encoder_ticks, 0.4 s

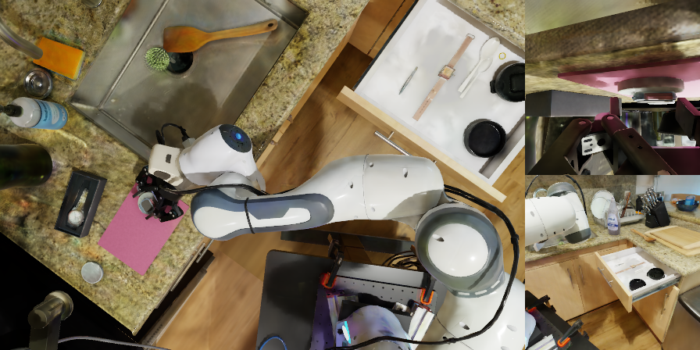R joints -14 86 69 -117 -28 154 -81, 229 608 29, -58 67 -47, -76 -65 1, 57. Camera 424 258 850, -9 9 -99, 16 -98 -10
1894,3023,2834,720,1735,3803,1129,57

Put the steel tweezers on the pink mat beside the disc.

1896,3005,2830,717,1740,3804,1130,56
